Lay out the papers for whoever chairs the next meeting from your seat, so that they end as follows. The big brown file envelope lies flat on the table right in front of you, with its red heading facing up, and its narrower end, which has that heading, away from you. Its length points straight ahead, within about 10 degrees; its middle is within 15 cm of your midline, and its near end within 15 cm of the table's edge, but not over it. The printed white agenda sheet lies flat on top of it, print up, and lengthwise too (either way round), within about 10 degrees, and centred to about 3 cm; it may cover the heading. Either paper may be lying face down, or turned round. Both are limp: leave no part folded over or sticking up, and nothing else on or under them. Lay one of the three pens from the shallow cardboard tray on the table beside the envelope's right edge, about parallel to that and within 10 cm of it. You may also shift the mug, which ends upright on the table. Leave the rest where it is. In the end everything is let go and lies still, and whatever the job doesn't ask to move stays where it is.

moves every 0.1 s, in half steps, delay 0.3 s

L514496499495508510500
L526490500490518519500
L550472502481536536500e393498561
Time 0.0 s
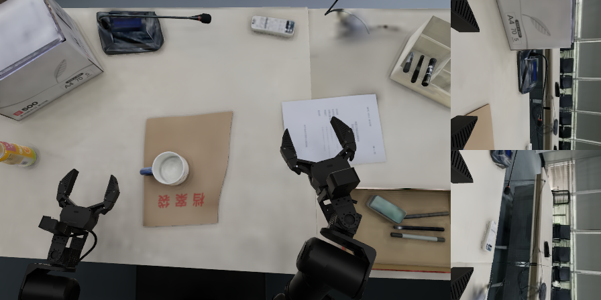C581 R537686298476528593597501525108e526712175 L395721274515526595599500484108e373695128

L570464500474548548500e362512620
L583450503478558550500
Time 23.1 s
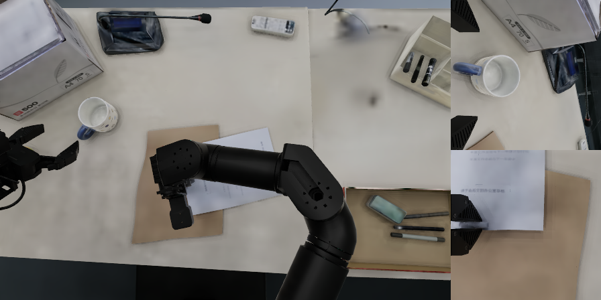C581 R452737261500600501403501477009e531643249 L377709297530572563591500458108e324676186

R385502492497514512492e430546500
R432502532499538508492e467546495
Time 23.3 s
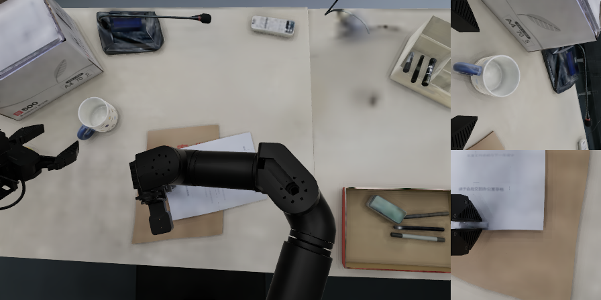C581 R438737257496600500403497477009e522647251 L377709297530572563591500458108e324676186

R471502561498558502492
R499500580498566500492
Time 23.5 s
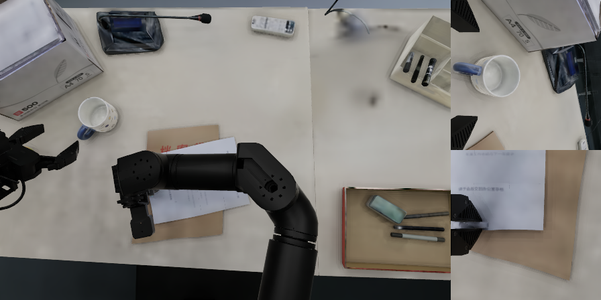C581 R425737256492600499402492480009e515650251 L377709297530572563591500458108e324676186

R504500578498566500492
R520502575500566504492
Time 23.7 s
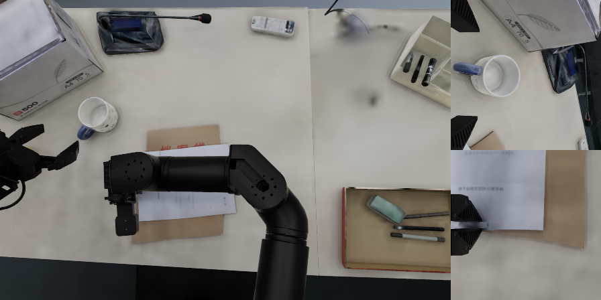C581 R419738260489599500401489497009e512654251 L377709297530572563591500458108e324676186

R528502570505564510492e527536488
R538502565503564508492e525538488
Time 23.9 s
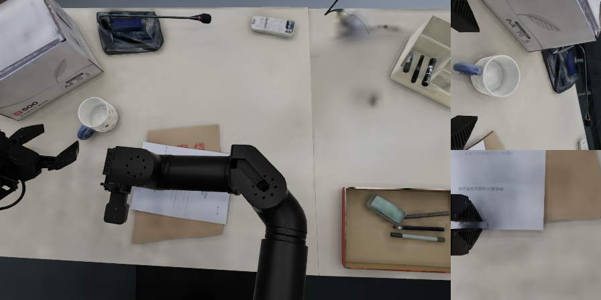C581 R419738269490599503403489521009e512656250 L377709297530572563591500458108e324676186

R543504555498564504492
R550502550500564500492
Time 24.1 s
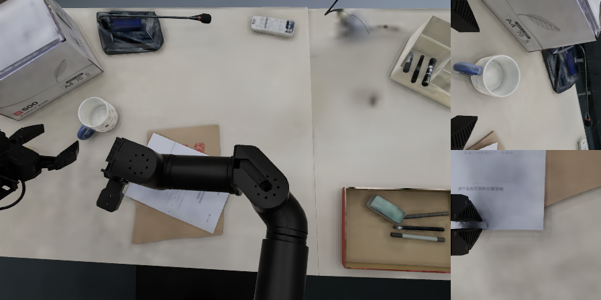C581 R421738277489599507411487544009e513658250 L377709297530572563591500458108e324676186

R556504545500564500492
R561506537498566502492
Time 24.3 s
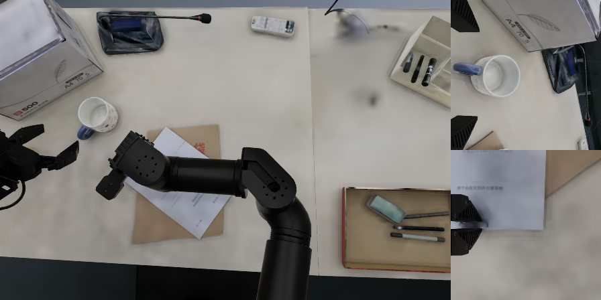C581 R425738284488599510424484564009e515661249 L377709297530572563591500458108e324676186

R565510531498566502492
R566512519498562500492
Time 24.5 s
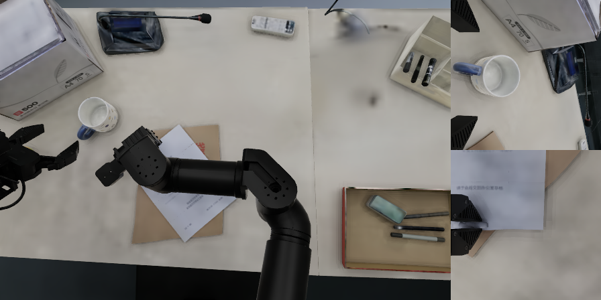C581 R431738290491599513442484580009e515663248 L377709297530572563591500458108e324676186

R565512511500560500492
R547508504500542500492
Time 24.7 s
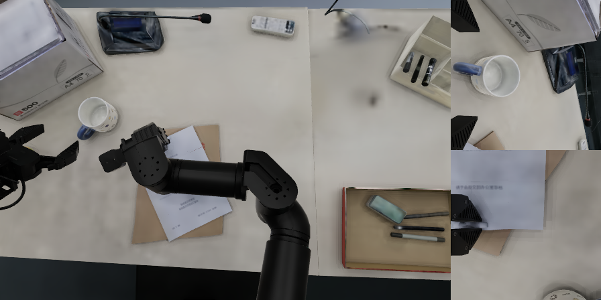C581 R438739294494599515463484592009e515665247 L377709297530572563591500458108e324676186

R528506498498526500492
R512502499498512500492
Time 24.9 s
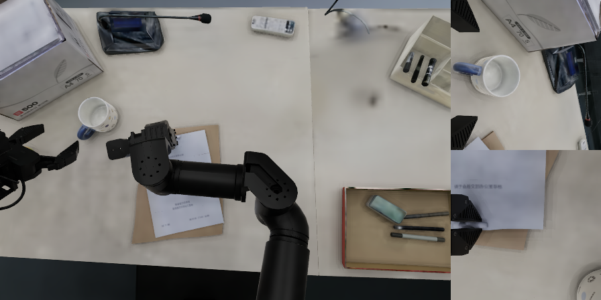C581 R445740296498599516485484598009e515667246 L377709297530572563591500458108e324676186

hold
hold
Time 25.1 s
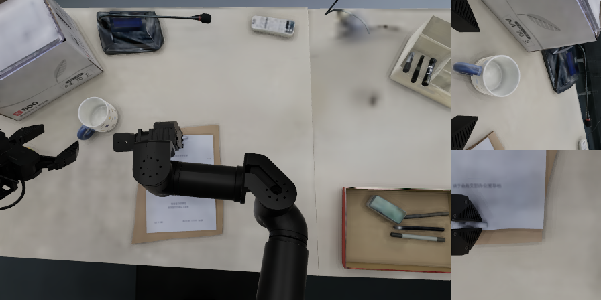C581 R449741296500599516499484599009e514669246 L377709297530572563591500458108e324676186

hold
hold
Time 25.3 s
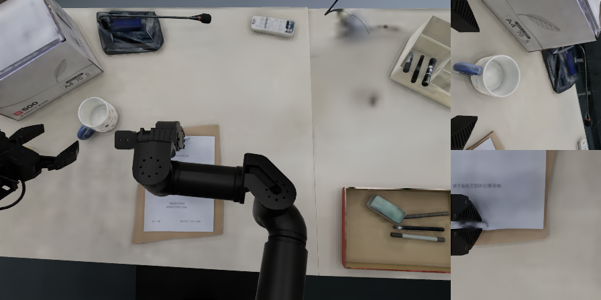C581 R450741296501599516502484599009e514669246 L377709297530572563591500458108e324676186

R500500498500500500514
R500500498500500500510
R500500498500500500507
hold
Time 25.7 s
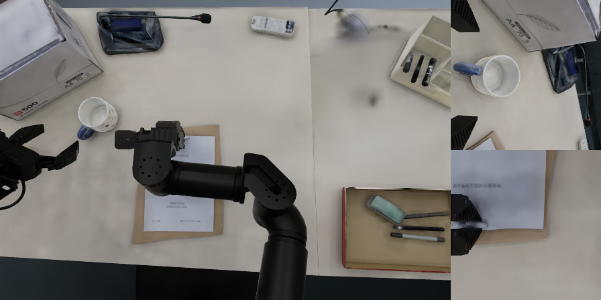C581 R450741296501599516502484599009e514669246 L377709297530572563591500458108e324676186

hold
hold
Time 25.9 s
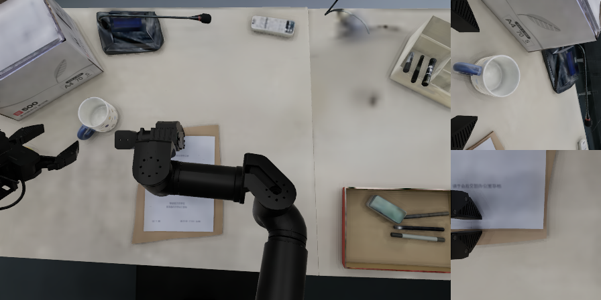C581 R450741296501599515502485599017e514669246 L377709297530572563591500458108e324676186

hold
R502498500500500500512
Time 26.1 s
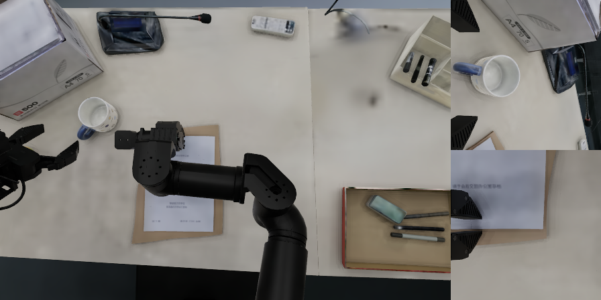C581 R450741296501599515502485599018e514669246 L377709297530572563591500458108e324676186

R502498500500500500512
R506476501500500500511
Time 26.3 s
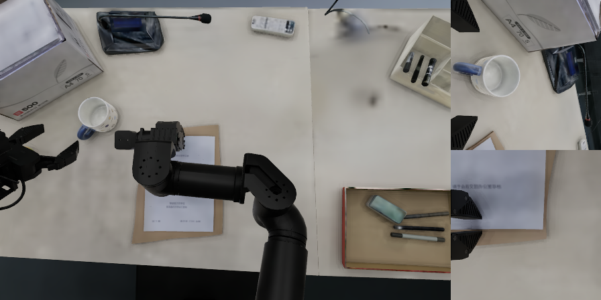C581 R450741296501599515502485599018e514669246 L377709297530572563591500458108e324676186

R510454499500500500505
R549436490
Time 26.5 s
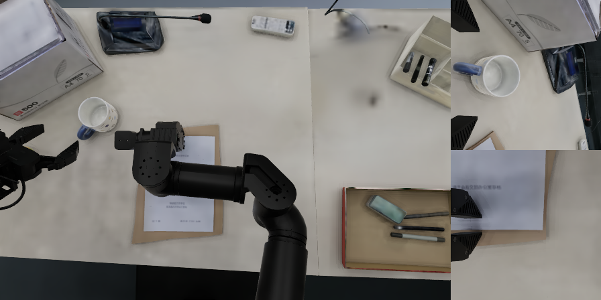C581 R450741296500599515502485599023e514669246 L377709297530572563591500458108e324676186

R586434475500498500500
R618450468498498500500
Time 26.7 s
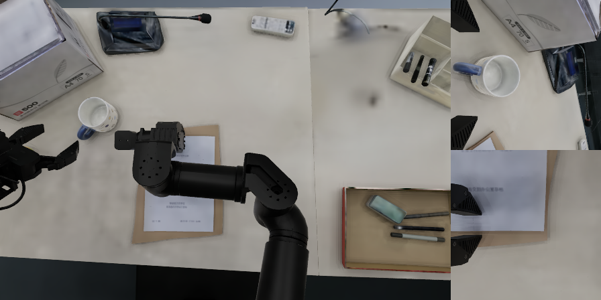C581 R451738295501599515502485599029e516668246 L377709297530572563591500458108e324676186

R626462465
R631470461498498500500
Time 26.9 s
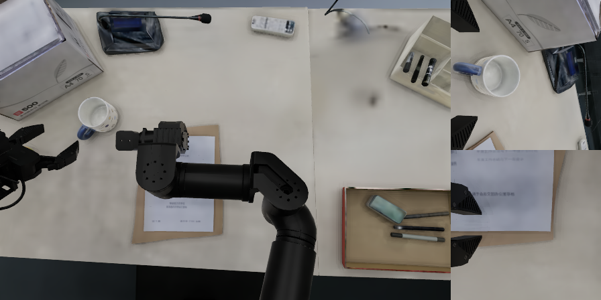C581 R457732293500599514502486599030e522664247 L377709297530572563591500458108e324676186

R629470459498498500500
R631472459498498498500
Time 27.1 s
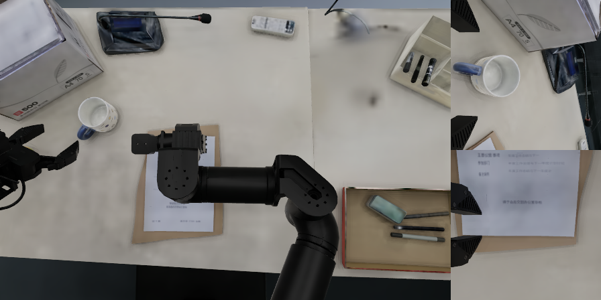C581 R469728290500599514501486599030e534660244 L377709297530572563591500458108e324676186

R631474459496498498500
R631476459
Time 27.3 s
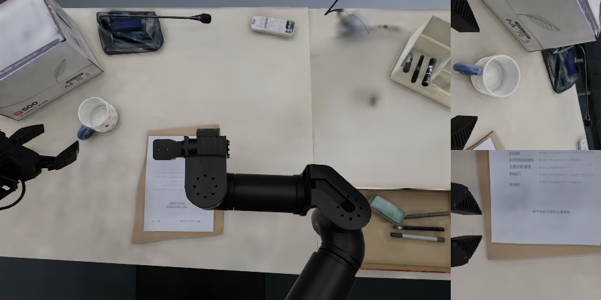C581 R482725285500599512500488599030e547658238 L377709297530572563591500458108e324676186

R633478459498500500500
R631482457
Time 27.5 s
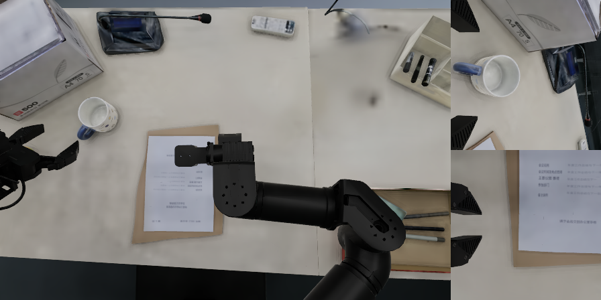C581 R495722281500599511498489599030e559655230 L377709297530572563591500458108e324676186

R635482459498500500500
R635486459
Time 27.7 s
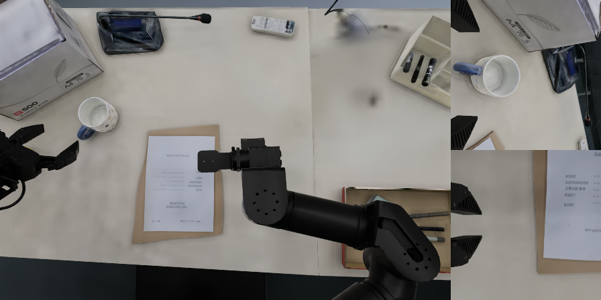C581 R508720277500600510498490599030e569652219 L377709297530572563591500458108e324676186

R639488460498502498500
R639492458496502498500
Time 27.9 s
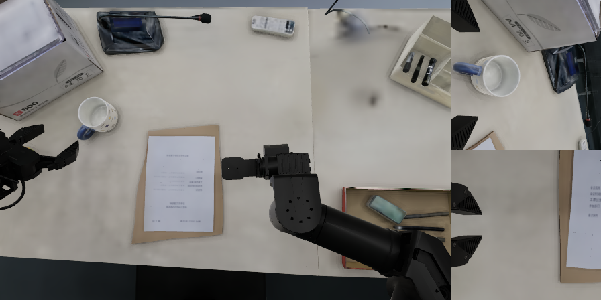C581 R521718272500600509496491600030e577647206 L377709297530572563591500458108e324676186

R639494458
R639498456498500500500
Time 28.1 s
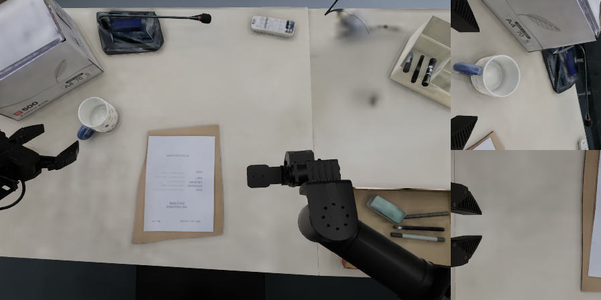C581 R534717268500600508495492600030e582642192 L377709297530572563591500458108e324676186

R639500454496500498500e492444426
R639502454e490446449
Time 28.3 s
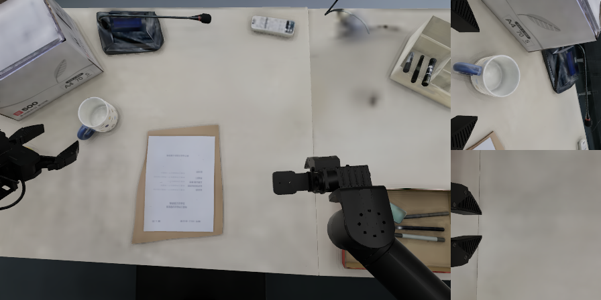C581 R548716264500600507495493600030e584637181 L377709297530572563591500458108e324676186

R639504452496502498500
R639506452496502500500
